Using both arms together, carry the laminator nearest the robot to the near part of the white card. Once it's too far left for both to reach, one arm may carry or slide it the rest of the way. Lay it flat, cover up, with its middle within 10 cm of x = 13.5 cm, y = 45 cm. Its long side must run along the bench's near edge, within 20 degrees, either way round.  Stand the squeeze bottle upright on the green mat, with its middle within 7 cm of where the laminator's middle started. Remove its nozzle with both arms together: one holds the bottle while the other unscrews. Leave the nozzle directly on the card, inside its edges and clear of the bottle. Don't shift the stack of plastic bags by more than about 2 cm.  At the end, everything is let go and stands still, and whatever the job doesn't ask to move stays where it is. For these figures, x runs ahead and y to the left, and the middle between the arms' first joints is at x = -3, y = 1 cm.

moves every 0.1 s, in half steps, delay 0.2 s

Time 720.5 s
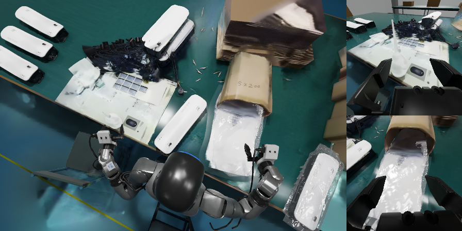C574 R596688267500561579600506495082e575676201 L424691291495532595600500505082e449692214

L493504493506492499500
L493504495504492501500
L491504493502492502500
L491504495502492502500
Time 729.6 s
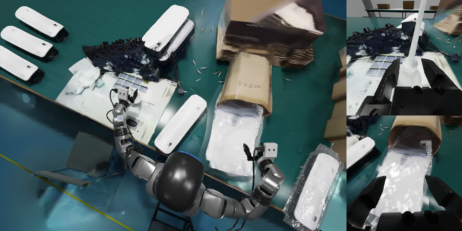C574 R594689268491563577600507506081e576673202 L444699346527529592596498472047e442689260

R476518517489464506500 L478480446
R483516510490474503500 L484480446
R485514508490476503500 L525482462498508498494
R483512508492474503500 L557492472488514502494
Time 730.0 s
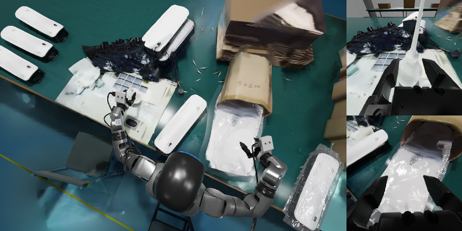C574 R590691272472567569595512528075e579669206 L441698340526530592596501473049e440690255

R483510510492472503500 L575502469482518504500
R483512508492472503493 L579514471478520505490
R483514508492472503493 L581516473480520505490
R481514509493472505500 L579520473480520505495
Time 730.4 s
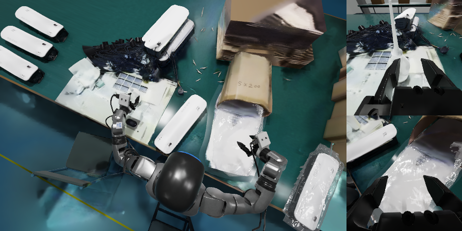C574 R586693274460569560589516542073e580667211 L449697334532536587594500465042e439690252

R481514509493472505495 L580522477480520505488
R481514507493472505495e501484534 L580528479479522507488
R481514507492472503500e500482532 L578528479481522507493
R477514505493470505494 L577528475479520509489
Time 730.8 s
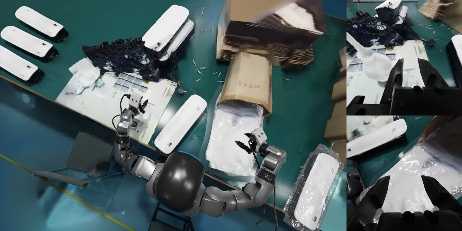C574 R583695276449570550581519556065e580666217 L463700330541547578589499454028e440690254

R475514508493470507495 L579526475477520509490
R477514507495472505500 L571526474477518509494
R477514505494472503493 L569524470475516512494
R470514504497468505493 L572520466474516514494
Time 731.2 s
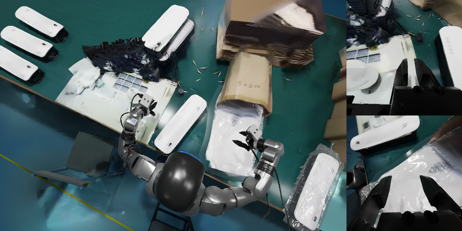C574 R579698277439570537569524568059e580664223 L477704327548557567583497444015e444690260

R472514504497472505500 L568518464475514512500
R468520500499472504490 L565518459473514512493
R460524500499470504490 L567514456471514512494e530476544
R460518504503472504495 L565510459471516510500
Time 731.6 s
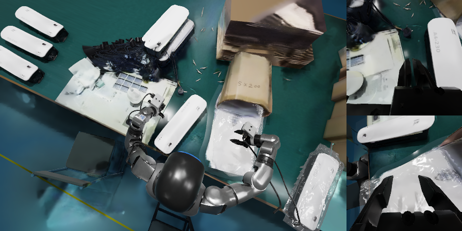C574 R575700278433571524556526579051e579660230 L489706323548568555578495438003e450690268

R450518503510474501484 L544512466478512505500
R438520503516476500485 L522508481488508500500
R432518503518478500492 L509502491496504499500e482486500
R429514510524486499487 L506498497e476480501
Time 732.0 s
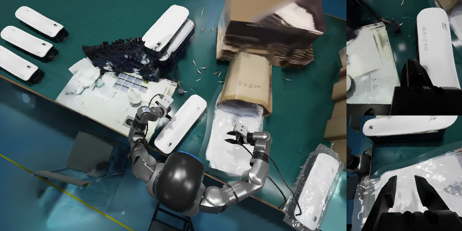C574 R567705278430570514542525587033e578660232 L497707318546577543575492434000e454686274

R425514512530492496487e509492477 L510498497
R423512513530494498493e507492479 L512500496
R419512515530498500491 L504498499
R420512519532500500492 L500496502e478478501
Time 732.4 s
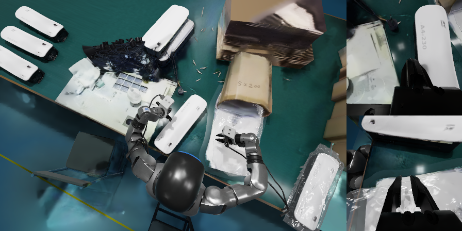C574 R555709278431570517535512593017e579661227 L498708317547578542574491433000e452684274

R428510520530500498500 Le474472502
R454504517520500499500
R462502515516500500491 L505504495
R464504517516500500491
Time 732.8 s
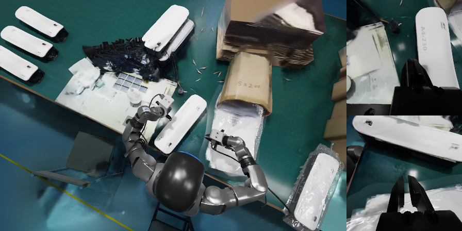C574 R542712280431567527534497594009e579662225 L498707317547577542574491433000e449682275

R462504515516500500500 L496500501
R470502514514500498500 Le484482500
R475500512510500499500 Le484482500
R477500511508500501500
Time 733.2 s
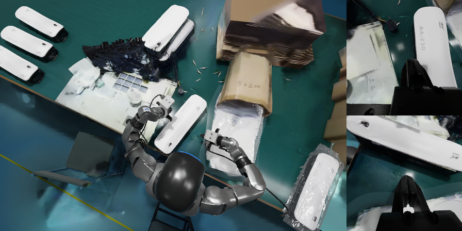C574 R537714282431565533534488593000e579664226 L498707317548578542574490433000e449681274

R479500511508500501500 L504500497
R481500509508500501500
R481500509508498499500
R481500509508498499500
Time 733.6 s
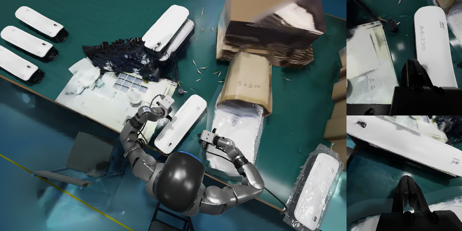C574 R533715283432563536535484592000e578666226 L498708317547578542574490433000e447680275

R487498508
R493496505
R497496505
R497496505
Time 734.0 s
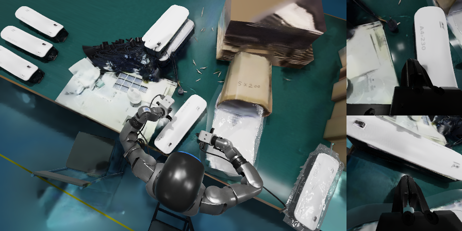C574 R531715283432563538534481592000e578667227 L498707317547578542574491433000e447679274

R497496505
R497496505
R497496505
R499496504
R501496504
R501496504
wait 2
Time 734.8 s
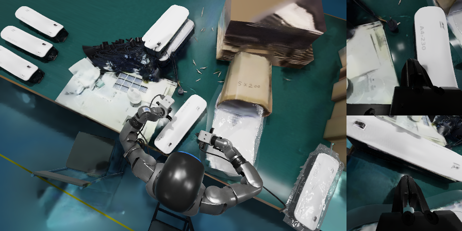C574 R531715284432563538534481592000e578667227 L498707317547578542574491433000e447679274

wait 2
R491508505 L499530496493500505500
R483518510 L499562494487500510500
R487518510 L496556499489498510500
R491522511 L496558503493498509500
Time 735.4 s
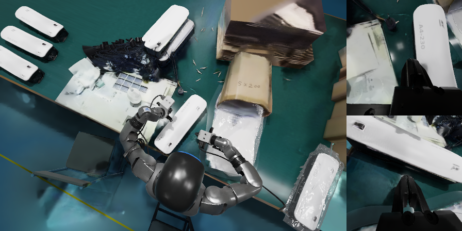C574 R529715284431562538533480592000e577667228 L499710316547579539573489433000e447680274

R488526512 L496566503495498509500
R482524515 L502564500497498506500
R486518514 L508550497
R488512512 L513526494
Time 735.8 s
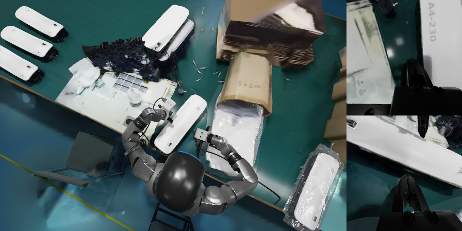C574 R526718287431562538533480592000e575670231 L498721315543583534574489434000e449683274

R488506512 L515512492
R487500510500500500500 L517504490500502500500
R487494508503498504500 L522502485497506496500
R481486509507498505500 L531502474493510491500
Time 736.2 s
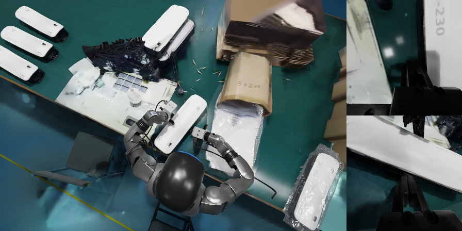C574 R523720289431562538534480592000e573672234 L500725314542584535575489435000e451685273

R473476512509496509500 L543502464488514486500
R464466515514494512500 L556502454483518480500
R456456520518492514500 L567502444481522476500
R457452522518492516500 L568498450483520476500
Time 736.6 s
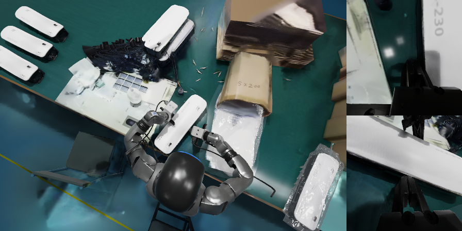C574 R522720290431561538533480592000e572672235 L501726314542584535575490435000e451686273

R457448524520494515500 L568492454487520476500
R457438524523494517500 L569480456487520476500
R455428526523494517500 L567470458488520475500
R457412524523492517500 L567454456487520476500
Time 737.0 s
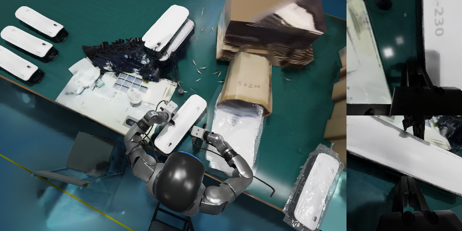C574 R522720290431562537533480592000e572672235 L501726314543584535575489435000e451686273

R455396522523492517500 L563442457487520476500
R452384521525490519500 L557434458489520477500
R448382515523488519500 L551436457487520480500
R448400515523488521500 L551454457487520482500
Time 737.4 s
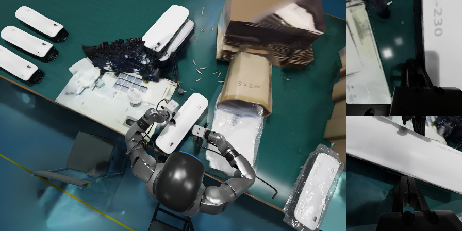C574 R524716291433564538534480592000e574670235 L503720314544583534574487434000e452685274

R448420517523488521500e495500509 L551472457487520480500
R448432517523488519500e493506509 L551488457487518480500
R450434519525488519500 L551488459487518480500
R450434517525488519500 L553488460487518480500
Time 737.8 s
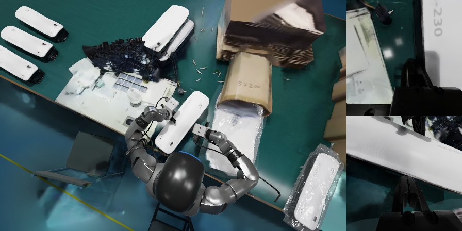C574 R524710291433563538534481592000e575667234 L502715314544583534574488434000e452683276

R450436517525488519500 L551490459487520482500
R448436517525488519500 L551490459487520482500
R448436517525488519500 L551488459487520482500
R439436514525490519500 L543490460487526482500
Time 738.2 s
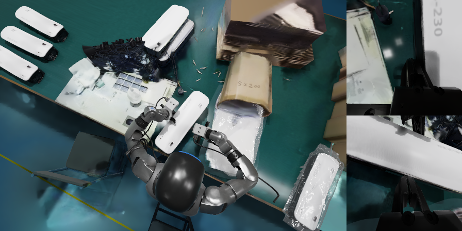C574 R524710291433563538535481592000e575668234 L502714314545583534574487434000e452682276

R429434512527490518500 L537490461487534480500
R413434510527492518500 L523494464489546481500
R400434506527494518500 L513496466490552483500
R394436505525494517500 L509500462490556485500
R398434506525496517500 L509500460488556486500
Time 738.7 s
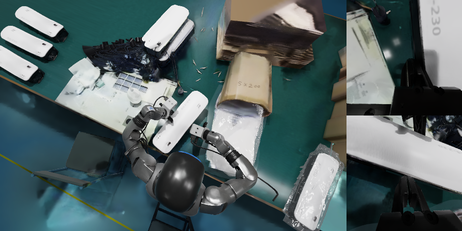C574 R520710290434563541536479591000e574668235 L500714314549582528566486427000e449679276

R403436512525498517500 L511498462488556484500
R407436517527502517500 L509500460486556484500
R410438521526506515500 L506502459486556486500
R415440526528510514500 L502502457486556486500
